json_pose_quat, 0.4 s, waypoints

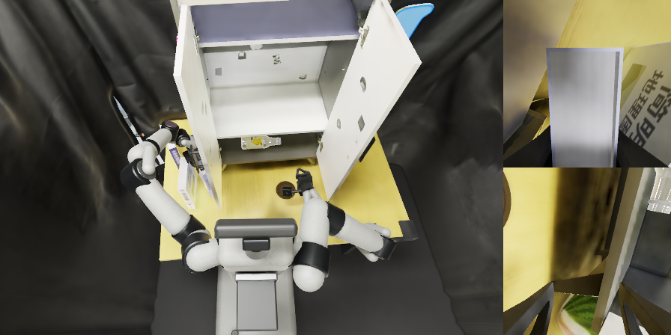R 424 -224 127, 88 15 -45, 42 18 89, 56. L 429 225 231, -23 -13 -97, -47 88 -1, 34. Camera -176 11 1321, 48 -1 -88, -3 -100 -1
{"right": {"position": [0.424, -0.224, 0.127], "rotation": [0.359, 0.511, 0.681, 0.383], "gripper": 0.056}, "left": {"position": [0.429, 0.225, 0.231], "rotation": [0.127, 0.242, -0.961, 0.036], "gripper": 0.034}}

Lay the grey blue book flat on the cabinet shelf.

{"right": {"position": [0.425, -0.225, 0.128], "rotation": [0.356, 0.511, 0.682, 0.382]}, "left": {"position": [0.431, 0.228, 0.252], "rotation": [0.123, 0.237, -0.963, 0.033], "gripper": 0.000}}
